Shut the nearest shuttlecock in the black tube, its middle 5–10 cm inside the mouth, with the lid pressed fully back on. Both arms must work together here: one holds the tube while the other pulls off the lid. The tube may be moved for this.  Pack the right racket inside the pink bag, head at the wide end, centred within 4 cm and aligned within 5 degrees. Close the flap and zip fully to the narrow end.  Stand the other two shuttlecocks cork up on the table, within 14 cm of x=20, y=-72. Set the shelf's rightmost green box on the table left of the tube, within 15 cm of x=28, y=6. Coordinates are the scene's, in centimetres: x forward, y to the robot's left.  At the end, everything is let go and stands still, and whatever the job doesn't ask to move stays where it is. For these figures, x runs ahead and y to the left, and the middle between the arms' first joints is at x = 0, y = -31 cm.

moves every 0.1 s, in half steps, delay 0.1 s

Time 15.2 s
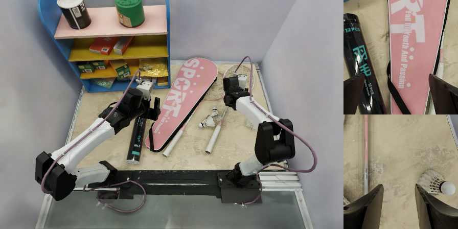C561 R582715387543577548590469470042 L474691364538558572592487462086

R397546490388480562500
R400538483389488564500
R412526469404494560500
R423512462417496552500
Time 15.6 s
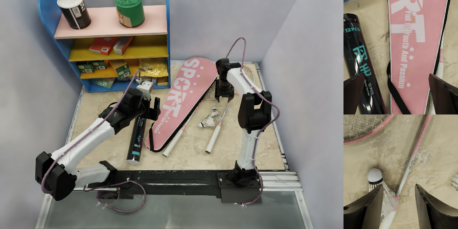C561 R567725396514599508598487487042 L474691364538558572592487462086

R449492447443498535500
R473474446461498522500
R490466449478498512500
R497466468489496506500
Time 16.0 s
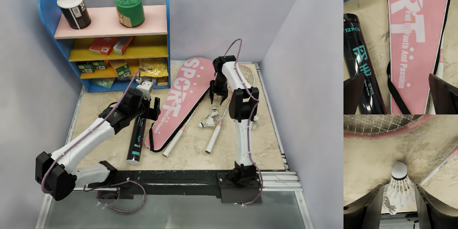C561 R561728392501599487599498488042 L474691364538558572592487462086

R501470484494496503500
R502472489
R503474493
R501484496
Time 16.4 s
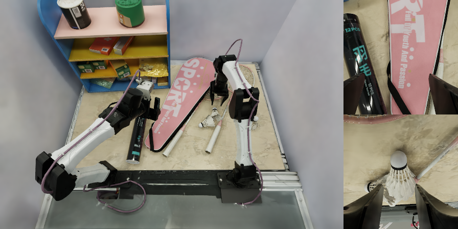C561 R561724390499599483599499489042 L474691364538558572592487462086

R501492496
R500496500
R500496502
R501496504
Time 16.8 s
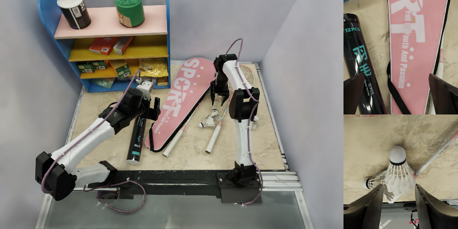C561 R561724389499598482600499490042 L474691364538558572592487462086

R501496504
R501496504
R501496504
R499496504
R499496504
R501498504
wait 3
R498522490
R495540479
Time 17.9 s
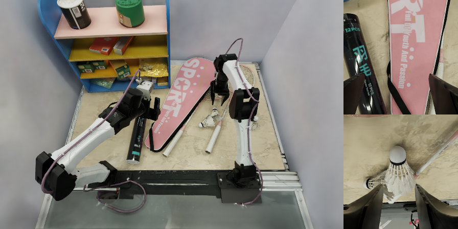C561 R561724389499598482600499490042 L474691364538558572592487462086

R495542479
R494548489
R494550503506500501500
R494554499
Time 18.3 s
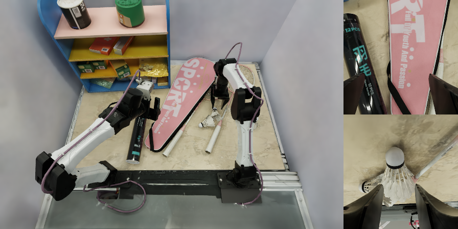C561 R561728385500598482600499490042 L474691364538558572592487462086

R493546497
R494538501
R494534501
R494530499
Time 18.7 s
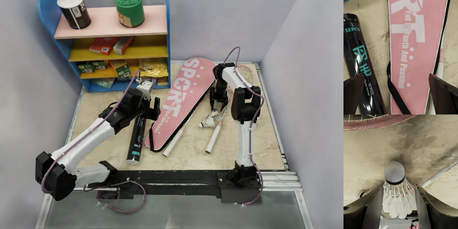C561 R561734385500598483599499490042 L474691364538558572592487462086

R495532497
R495532493
R495534493
R494528491
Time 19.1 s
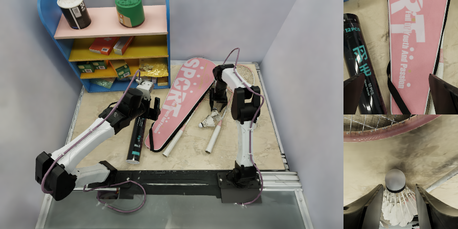C561 R561736386499599484599499490042 L474691364538558572592487462086

R496524490
R496522490
R496520488
R496520488
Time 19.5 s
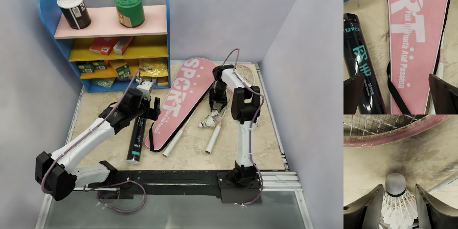C561 R561737387499599485599499490042 L474691364538558572592487462086

R496520488
R496518488
R497514492
R495510495
